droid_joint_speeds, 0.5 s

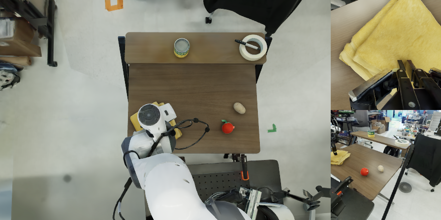R joints 40 43 -11 -115 15 157 36, 516 264 46, -1 -2 -100, 32 95 -2, 11. Camera 419 225 1095, 16 -1 -99, -2 -100 0

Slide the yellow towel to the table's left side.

[0.00, 0.00, 0.00, 0.00, 0.00, 0.00, 0.02, 1.00]
